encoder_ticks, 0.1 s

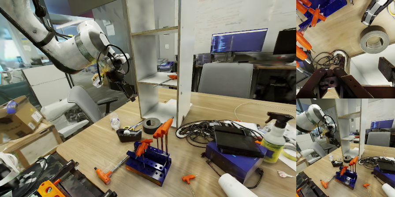R joints -13 0 22 -140 -33 151 63, 528 55 310, 26 -23 -94, 46 89 -9, 54. Camera 134 -344 553, 73 54 -42, 56 -82 -8
1900,2052,2300,451,1668,3761,2768,54

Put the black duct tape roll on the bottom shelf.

1902,2141,2285,490,1490,3799,2947,55
